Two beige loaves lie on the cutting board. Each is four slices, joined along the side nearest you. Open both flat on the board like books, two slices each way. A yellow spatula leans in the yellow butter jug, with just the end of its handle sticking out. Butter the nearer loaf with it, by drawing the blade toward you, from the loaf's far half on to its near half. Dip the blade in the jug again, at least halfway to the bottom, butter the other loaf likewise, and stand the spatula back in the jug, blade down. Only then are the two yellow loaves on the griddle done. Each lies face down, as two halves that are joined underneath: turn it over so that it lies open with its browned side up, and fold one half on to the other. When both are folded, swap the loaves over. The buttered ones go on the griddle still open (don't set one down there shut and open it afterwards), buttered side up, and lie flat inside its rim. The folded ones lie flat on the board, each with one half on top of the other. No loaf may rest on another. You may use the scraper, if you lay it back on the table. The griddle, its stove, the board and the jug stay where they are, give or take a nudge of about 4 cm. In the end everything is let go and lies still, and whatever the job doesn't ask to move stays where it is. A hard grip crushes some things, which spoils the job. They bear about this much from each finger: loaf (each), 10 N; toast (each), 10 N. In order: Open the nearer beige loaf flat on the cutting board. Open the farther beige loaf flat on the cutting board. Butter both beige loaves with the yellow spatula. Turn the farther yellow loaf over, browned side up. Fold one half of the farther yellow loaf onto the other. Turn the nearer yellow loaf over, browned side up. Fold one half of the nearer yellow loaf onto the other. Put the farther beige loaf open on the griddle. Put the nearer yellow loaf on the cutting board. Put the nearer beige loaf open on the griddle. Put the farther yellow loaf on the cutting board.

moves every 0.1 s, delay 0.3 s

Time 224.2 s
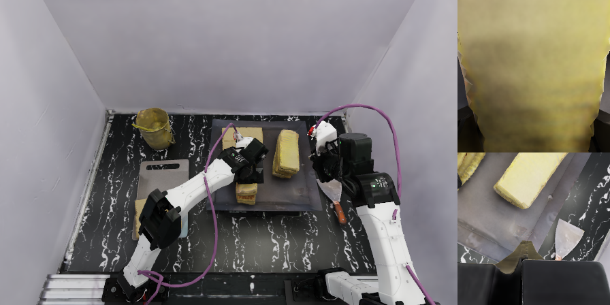C558 R569673352477565572587481545000 L524719362518587546598481497067

L491473494
L485463490
L482454488
L479444486503500497500
L480439487504500496500
L483438490505500494500
L489447496506500494500
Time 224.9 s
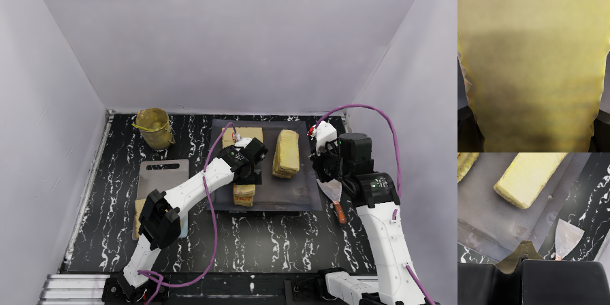C558 R569673352477565572587481545000 L521718359514590542599486497067

L492461498505500495500
L493470499504500496500
L495473500504500496500
L496473501505500495500
L497473501505500495500
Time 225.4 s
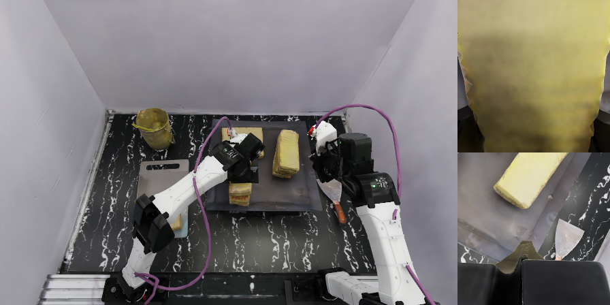C558 R569673352477565572587481545000 L517709356514589542599485497067

L497473502505500495500
L498477501504500496500
L500486501503500497500
L501497501
L501507500
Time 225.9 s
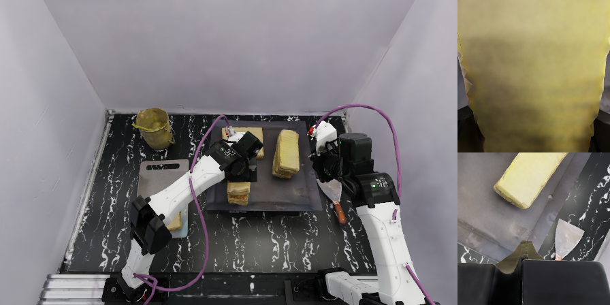C558 R569673352477565572587481545000 L516704356516588545599483497067

L501509500
L501509500
L501509500
L501509500
L501509500
L501508500
L501507501
L502504501
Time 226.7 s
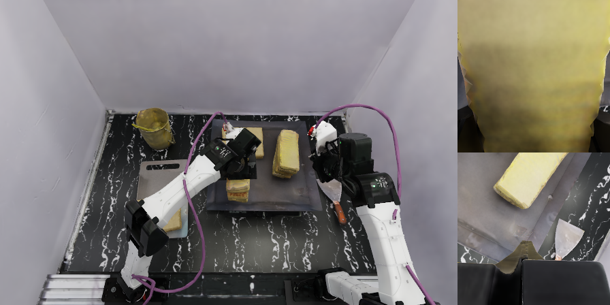C558 R569673352477565572587481545000 L516700356519586547598481496067

L502504501
L501504501
L501504500
L493504502499503501500
L485504504499506501500
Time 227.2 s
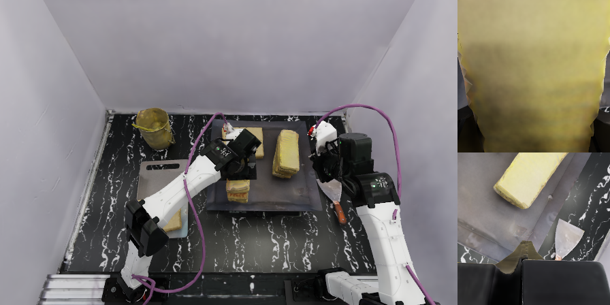C558 R569673352477565572587481545000 L516700356519586547598481496067

L471503508500511501500
L460496511501515500500
L459485511504517497500
L460473511507520495500
L463470510508522494500
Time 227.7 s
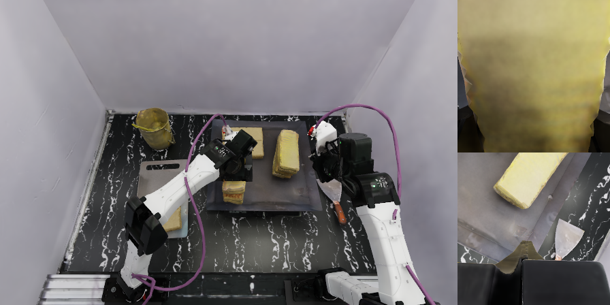C558 R569673352477565572587481545000 L511708357517589541599485492067

L464474509507524495500
L461480509506524496500
L460485508505524497500
L460486506504525497500
L461483505504526496500
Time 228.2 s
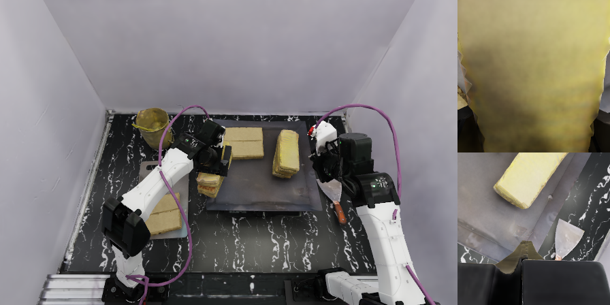C558 R569673352477565572587481545000 L492706364527589538595483472067

L461482503504526496500
L462483500504526497500
L463483500503526497500
L464483501503527497500
L465483503503526496500
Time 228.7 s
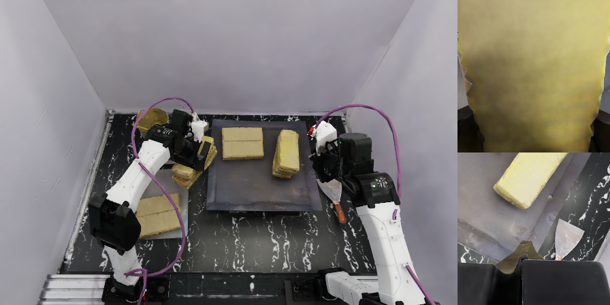C558 R569673352477565572587481545000 L473708369535588531586483452067

L465491504502526496500
L465499502499526497500
L466502500498526497500
L471509499499527496500
L475515496499527496500
